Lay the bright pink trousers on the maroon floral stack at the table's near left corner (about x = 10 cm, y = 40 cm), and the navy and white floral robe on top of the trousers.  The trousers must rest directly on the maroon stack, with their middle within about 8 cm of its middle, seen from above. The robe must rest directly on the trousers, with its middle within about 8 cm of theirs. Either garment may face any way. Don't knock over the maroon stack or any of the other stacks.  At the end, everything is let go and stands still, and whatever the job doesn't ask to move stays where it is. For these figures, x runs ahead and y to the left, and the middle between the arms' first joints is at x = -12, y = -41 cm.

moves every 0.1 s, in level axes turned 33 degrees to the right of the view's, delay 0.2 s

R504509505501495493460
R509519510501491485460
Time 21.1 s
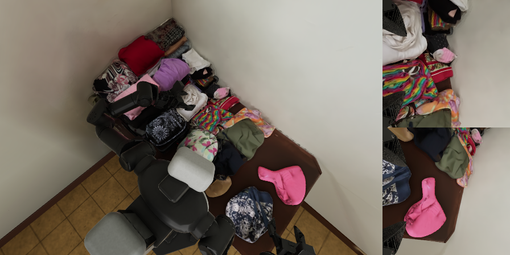C572 R624567261481558579597500523093e595578168 L444572344534561571590501456093e376538235

R513531515501487480463
R514536518501484476479e488494480
R515540518501483476493e495489479
R515542516500483475500
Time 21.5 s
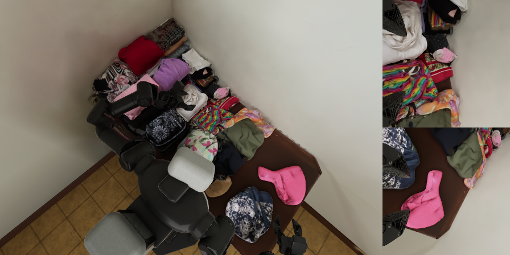C572 R629575267485561578589475537055e591580166 L444572344534561571590501456093e376538235

R516543517501483474500
R515542518501482474500
R517542518500483474500
R517541519501483474500
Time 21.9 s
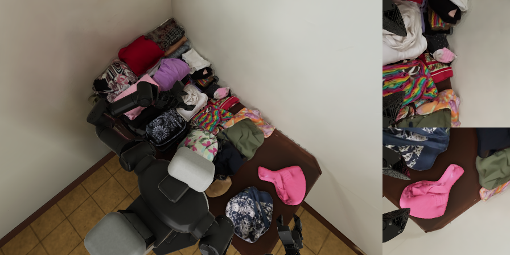C572 R635590275490563577560442556051e591577162 L444572344534561571590501456093e376538235

R516539518501483475500
R516538517500484476500
R513529514500487481500
R509522511501490486500
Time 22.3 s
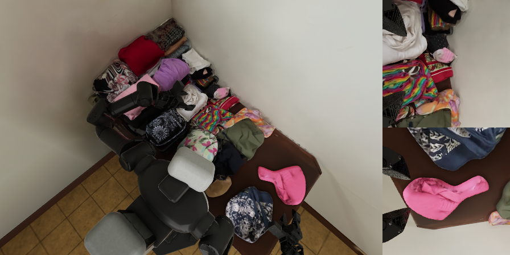C572 R642605283496564576518425564051e599573164 L444572344534561571590501456093e376538235

R505511506501495493500
R501504501
hold
hold
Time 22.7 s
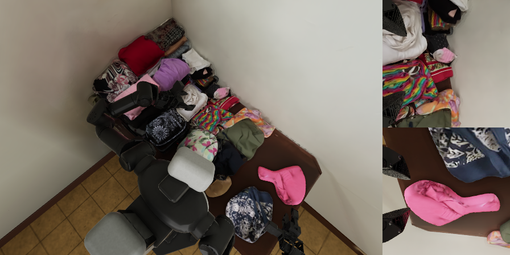C572 R645612286498564577498423564051e604572167 L444572344534561571590501456093e376538235

R499509508
R498519515
R496527519
R496528521499501500500
R496526520
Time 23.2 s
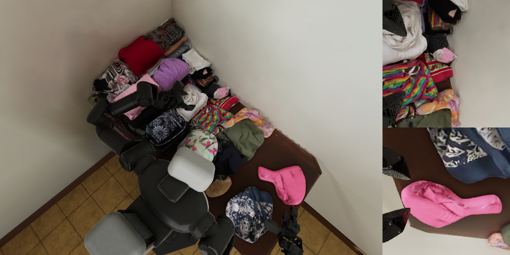C572 R645617290498564577498423564051e604573170 L444572344534561571590501456093e376538235

R495522518
R498517513
R499513510
R500506506
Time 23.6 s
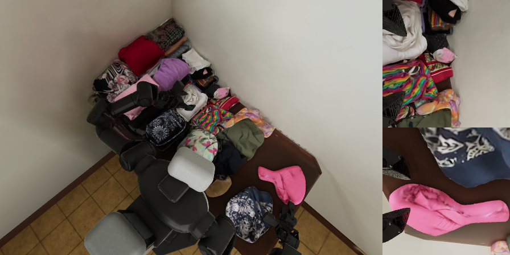C572 R643627297499565576499424565051e604576175 L444572344534561571590501456093e376538235

R500503502
hold
hold
hold
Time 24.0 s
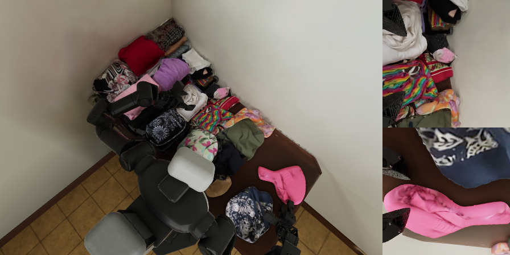C572 R643629299499565576499424565051e604577177 L444572344534561571590501456093e376538235

hold
R500503499
R500505499
R500505499
R499504499
R499504498
R499504498
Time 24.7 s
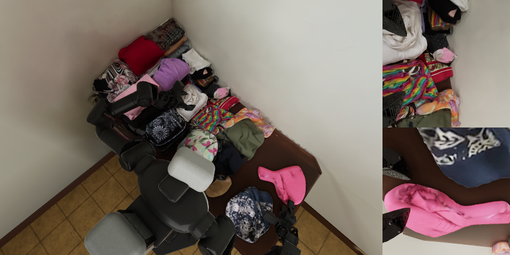C572 R644629300499564577499423564051e605577178 L444572344534561571590501456093e376538235

R499504498
R499504498
R499504498
R499504498
R499504498
R499504498
R499504498
R499504498
R499504498
R499499500
R499494502
R499494502
R499495502
R500498501
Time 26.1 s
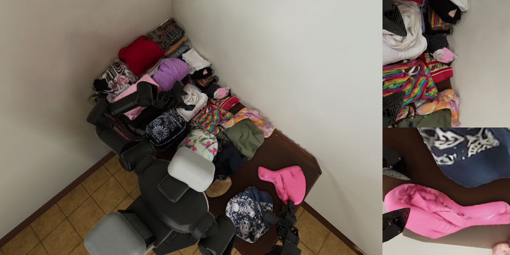C572 R643629299499565576499424565050e605577178 L444572344534561571590501456093e376538235

R500498501
R500498501
R500498501
R500498501
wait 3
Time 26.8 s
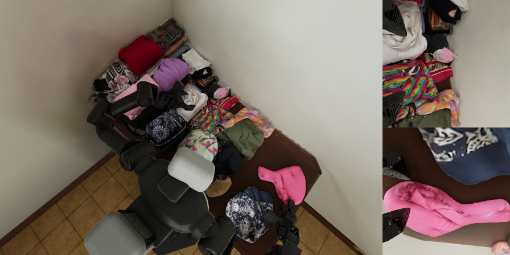C572 R643628300499565576499424565050e605577178 L444572344534561571590501456093e376538235

hold
R500500500501500500460
R500500500501500500460
R500501499500500500460
R500501499500500500476
R500501499500500500490
